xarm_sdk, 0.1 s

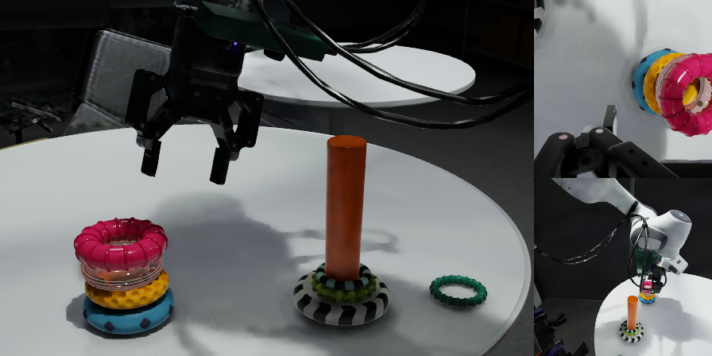R 626 -206 148, 13 29 -95, 66 69 30, 75. Camera 323 539 456, 26 -90 -36, -96 -27 0
arm.set_servo_cartesian([626.0, -206.1, 148.1, 162.6, -6.0, 137.9])
arm.set_gripper_position(754)

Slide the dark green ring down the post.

arm.set_servo_cartesian([588.3, -230.0, 146.9, 162.7, -13.7, 134.1])
arm.set_gripper_position(822)
